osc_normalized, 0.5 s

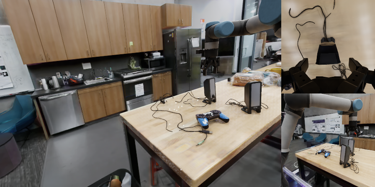R 664 -138 198, 0 0 -100, 9 -100 0, 85. Camera -13 577 383, 91 -30 -30, -35 -93 -10

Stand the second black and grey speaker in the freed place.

[-0.557, -0.263, 0.059, 0.006, 0.010, -0.270, -0.99]
